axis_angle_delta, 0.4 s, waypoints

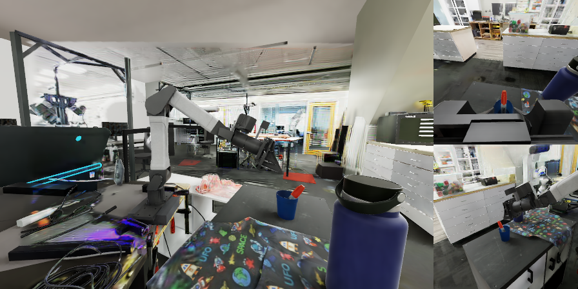R 460 -3 175, 90 -20 -38, -22 -98 0, 44. Camera 271 -539 319, -6 99 -11, 100 7 1

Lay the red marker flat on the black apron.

position: 0.8 0.0 -3.9; rotation: -0.18 0.25 -0.95 2.6; gripper: 4.4
